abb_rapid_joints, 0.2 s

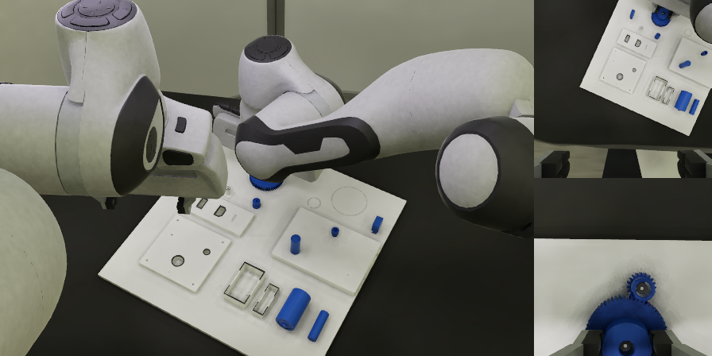R joints 7 59 31 -82 -36 131 119, 607 129 32, 1 0 -100, -39 -92 -1, 33. L joints 1 -37 0 -159 -1 121 46, 329 251 302, -1 -1 -100, 1 -100 1, 78. Camera -125 64 955, 61 5 -79, 9 -100 0
T_ROB_R: MoveAbsJ [7.5,59.5,31.1,-81.7,-36.4,131.4,118.6], vmax, fine, tool0;
T_ROB_R: g_MoveTo 32.6;
T_ROB_L: MoveAbsJ [0.8,-37.4,-0.1,-159.0,-1.0,120.9,45.8], vmax, fine, tool0;
T_ROB_L: g_MoveTo 77.9;

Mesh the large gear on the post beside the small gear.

T_ROB_R: MoveAbsJ [7.8,60.0,31.0,-81.0,-36.2,131.0,119.1], vmax, fine, tool0;
T_ROB_R: g_MoveTo 18.5;
T_ROB_L: g_MoveTo 78.0;
